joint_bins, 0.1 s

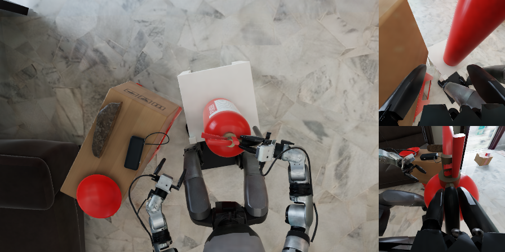R joints -32 -29 10 41 17 -4 73, 334 -106 807, 31 87 -39, 94 -34 -1, 23. L joints 7 27 1 11 -5 10 -41, 247 155 677, 62 -51 -60, -57 -81 10, 78. Camera 625 -11 1757, -21 7 -97, -19 -98 -3

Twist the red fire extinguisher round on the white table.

114 131 128 158 126 111 139 0 125 133 128 118 124 135 122 255
